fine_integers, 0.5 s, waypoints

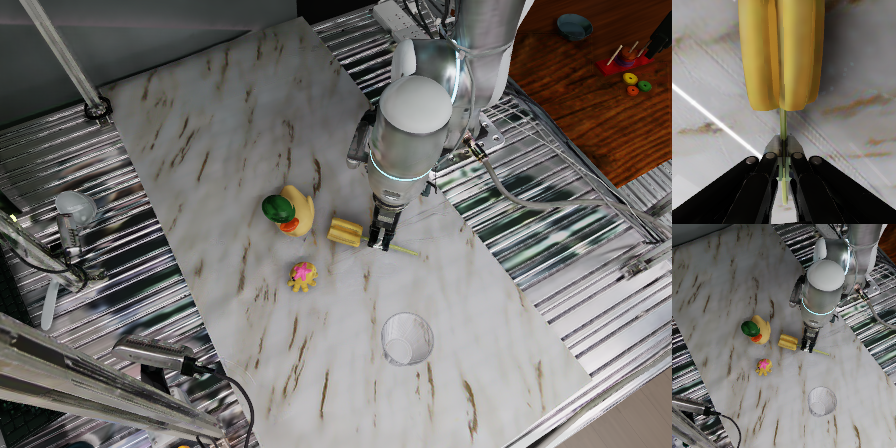R 319 205 27, 0 0 -100, -70 -72 0, 0. Camera 613 510 896, -24 -39 -89, -88 47 3
31873,20533,2727,-29090,11783,-42,0

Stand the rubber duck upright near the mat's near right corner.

31561,20410,2318,-29109,11767,-56,4000
